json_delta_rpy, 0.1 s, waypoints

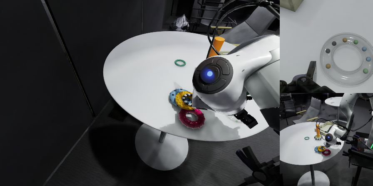R 400 83 46, -1 -71 -70, -100 1 0, 88. Camera 282 521 439, 62 -30 -72, -42 -91 1

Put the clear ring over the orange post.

{"arm": {"position": {"x": -0.6, "y": -11.2, "z": -14.2}, "rotation": {"roll": 0.2, "pitch": -0.2, "yaw": -0.5}}}
